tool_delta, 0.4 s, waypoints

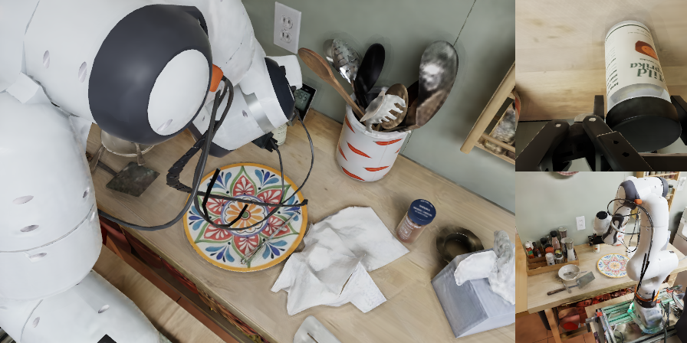R 57 736 673, 30 89 35, -76 0 65, 56. Camera 821, 1 82 57, 100 -1 0

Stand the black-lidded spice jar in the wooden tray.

R499500497500500500454
